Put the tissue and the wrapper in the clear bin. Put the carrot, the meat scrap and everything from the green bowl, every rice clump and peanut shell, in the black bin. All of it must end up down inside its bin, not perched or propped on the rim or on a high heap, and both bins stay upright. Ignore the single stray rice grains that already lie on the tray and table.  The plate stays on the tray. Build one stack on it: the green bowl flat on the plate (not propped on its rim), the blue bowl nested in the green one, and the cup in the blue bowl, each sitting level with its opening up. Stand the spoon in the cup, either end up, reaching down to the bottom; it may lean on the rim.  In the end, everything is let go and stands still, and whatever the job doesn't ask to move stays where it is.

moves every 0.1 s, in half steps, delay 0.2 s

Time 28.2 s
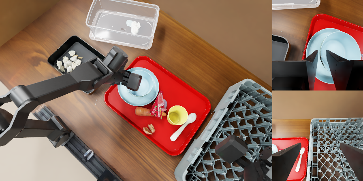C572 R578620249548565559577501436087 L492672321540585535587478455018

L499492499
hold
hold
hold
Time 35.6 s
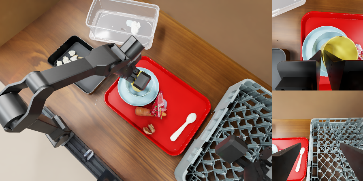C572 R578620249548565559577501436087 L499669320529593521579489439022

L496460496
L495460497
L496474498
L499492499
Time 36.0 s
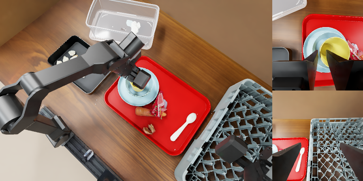C572 R578620249548565559577501436087 L498662320529593521579489439018

hold
hold
L515498484494498503540
L531494469488494505540
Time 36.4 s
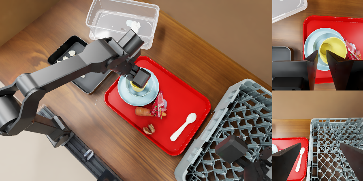C572 R578620249548565559577501436087 L498661320529593521579489439018

L563486435482486513540
L584484414478480520525
L596496400480474526512
L596510403483468529500
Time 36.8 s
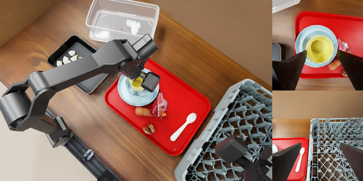C572 R578620249548565559577501436087 L509659308519597513584490447078

L584548417491468529500
L572578430496470525500
L542584460501480516500
L521572481501490507500
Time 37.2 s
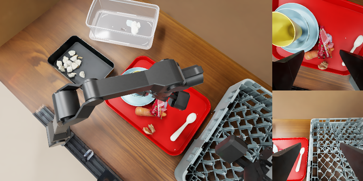C572 R578620249548565559577501436087 L526668291498600508594505467079

L506540495
L501514499
hold
hold
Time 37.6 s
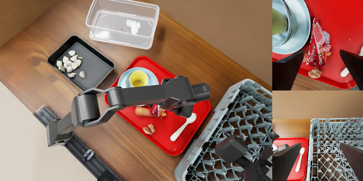C572 R578620249548565559577501436087 L529677289495599509595508471079

hold
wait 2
L500516500500498500500
L498536504501496501500
L498550504
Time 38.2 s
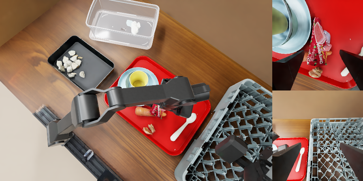C572 R578620249548565559577501436087 L528678289494599509595508471079

L498552507
L497538505
L497524503
L500510500
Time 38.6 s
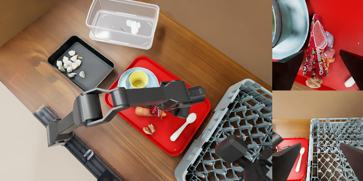C572 R578620249548565559577501436087 L528687290494599509596509473079

L500504500
hold
hold
hold
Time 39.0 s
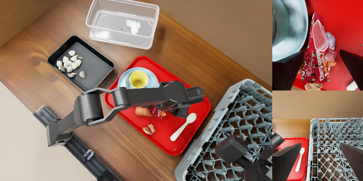C572 R578620249548565559577501436087 L528688290494599509596509473079

hold
L499500501500500500460
L500500500500500500460
L500500500500500500460
L500500500500500500460
L499502501500498500464
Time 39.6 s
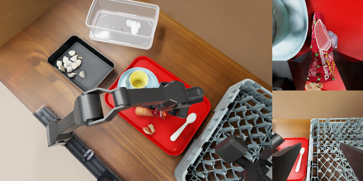C572 R578620249548565559577501436087 L528688290493599509596509473038

L500500500500500500465
L500500500500500500465
L500500500500500500465
L499496499
L500488500
L500472500
L500462500
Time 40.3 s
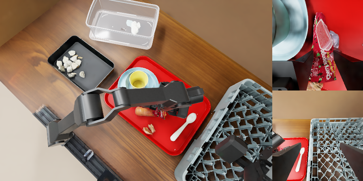C572 R578620249548565559577501436087 L528688290494599509596509473037

L499460501
L500466500
L500482500
L500494500
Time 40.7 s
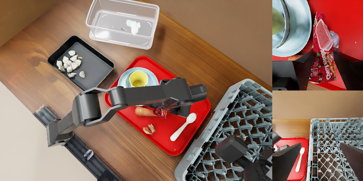C572 R578620249548565559577501436087 L528680290493599509596509473036

hold
hold
L499482511500498497490
L500462521500496494490
L492434553505488485490
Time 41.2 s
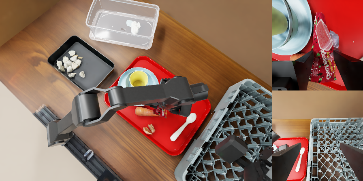C572 R578620249548565559577501436087 L528679290494599509596509473036

L482416578508482476490
L474414599511478471490
L469418603513478470490
L463426606516478470490
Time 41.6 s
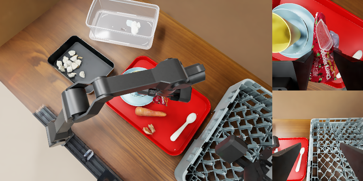C572 R578620249548565559577501436087 L525664305507599514599496484036

L459430610519478470490
L454438614521478473490
L453442615521480476490
L450450618522480480490
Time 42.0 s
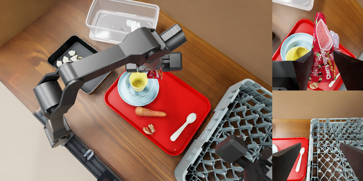C572 R578620249548565559577501436087 L518650327523593528597476498036

L447458618525482483490
L443472619526486487490
L440480621526488493490
L436498620523490501490
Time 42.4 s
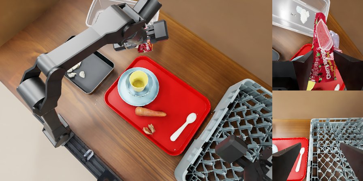C572 R578620249548565559577501436087 L507641351530583546593464504036

L433510617519492507490
L433534611512500516490
L434548606506504522490
L436572593494510529490
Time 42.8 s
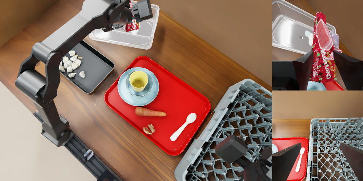C572 R578620249548565559577501436087 L494644375525578558594467504036

L438586583484514536490
L446604562472520538490
L452618546465524539490
L469610522470522530490
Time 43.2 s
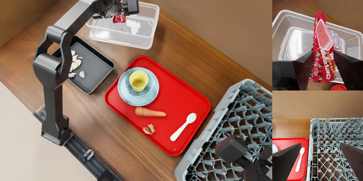C572 R578620249548565559577501436087 L481661391511587548599489496036

L483596508479520519490
L496566498490512509490
L500542494496506504490
L500516497
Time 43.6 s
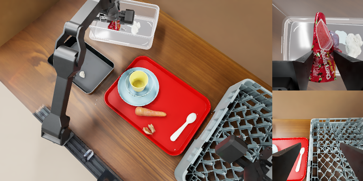C572 R578620249548565559577501436087 L477681393503595531598503483036

L500504500
hold
hold
hold
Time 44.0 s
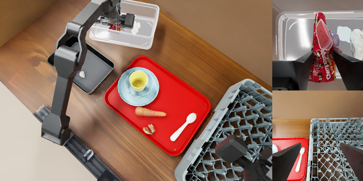C572 R578620249548565559577501436087 L477682393503595531598503482036

L500498500500500500538
L501498501500500500538
L500500500500500500535
L501500499500500500514
L499480490
L499458487
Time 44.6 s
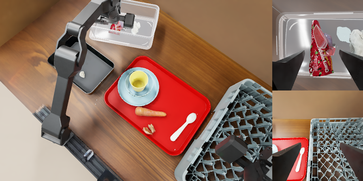C572 R578620249548565559577501436087 L477682392503595531598503482074

L497446481
L498446480
L498468489
L500488497
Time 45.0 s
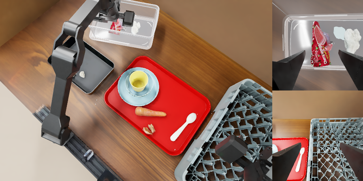C572 R578620249548565559577501436087 L477673389503595531598503482074

hold
hold
hold
hold
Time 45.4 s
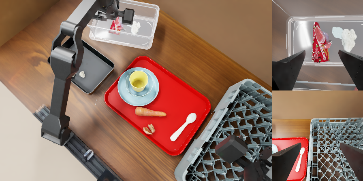C572 R578620249548565559577501436087 L477671389503595532598503482074

L505480485500506500475
L513456467499510501475
L528438429497520505489
L539430403497530508510
L547442382497538508500
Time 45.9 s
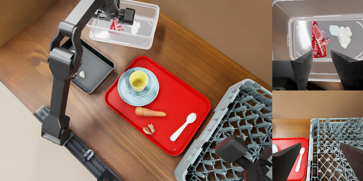C572 R578620249548565559577501436087 L479664383504595530597504476052

L551456374497542508500
L552474370495546510500
L554480368495550510500
L554492365492552512500
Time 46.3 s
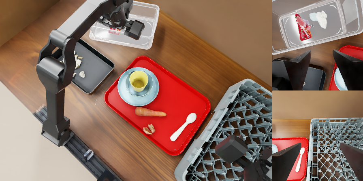C572 R578620249548565559577501436087 L490654358507596527585508449049

L552498367494554514500
L553506364491556516500
L551514365489558518500
L551524365489560521500
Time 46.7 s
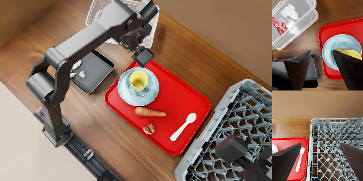C572 R578620249548565559577501436087 L500652331507598519559511420049

L550530367490560522500
L548542371490560522500
L545554373489560523500
L537574389492554524500
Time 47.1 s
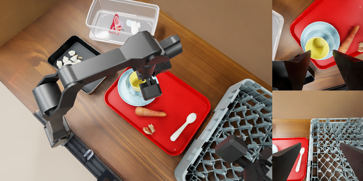C572 R578620249548565559577501436087 L510658304499599510520510402049

L532588398493550522500
L521584433495534515500
L511572461497520508500
L502540487498508504500
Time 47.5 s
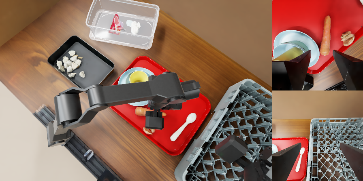C572 R578620249548565559577501436087 L516674284487599507484505401049

L499514496
hold
hold
hold
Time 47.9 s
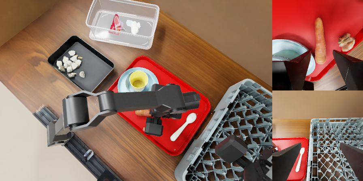C572 R578620249548565559577501436087 L516679282485599506482504402049

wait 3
L500518503500498500500
L500534503500496500500
L497548503
L497552503
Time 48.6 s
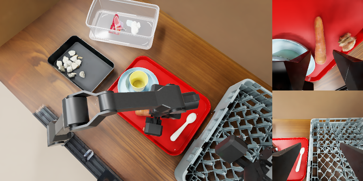C572 R578620249548565559577501436087 L516682283485599506482504402049

L497538503
L499522501
L499508501
L500504500
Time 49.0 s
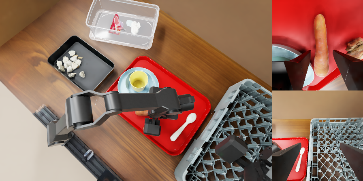C572 R578620249548565559577501436087 L516689283486599506484504401049

hold
hold
hold
L499502501500498500460
L499502499500498500460
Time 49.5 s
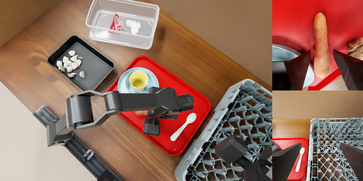C572 R578620249548565559577501436087 L515689283485599506484504401049

L500500500500500500467
L500500500500500500475
L500500500500500500475
L500500500500500500475
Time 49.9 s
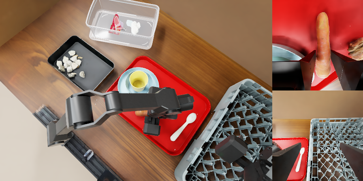C572 R578620249548565559577501436087 L515689283485599507484504401026

L499494499
L500488500
L500474500
L500460500
L500460500
L500464500
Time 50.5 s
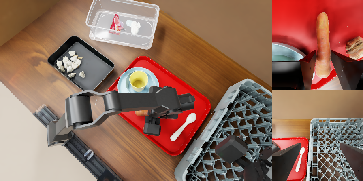C572 R578620249548565559577501436087 L516685283485599506484504401026

L500480500
L501492501
hold
hold
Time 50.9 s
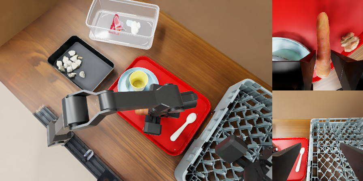C572 R578620249548565559577501436087 L515681283485599506484504401026

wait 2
L486478505500496500490
L474456510501494499490
L443434530502484496490
L420422545500474494490
L398430563502462496490
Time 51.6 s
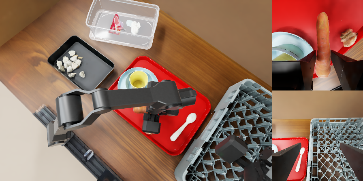C572 R578620249548565559577501436087 L511673285487599506488505401026

L392442568502458496490
L386462573500452497490
L387472578499446499490
L385492579496442504490
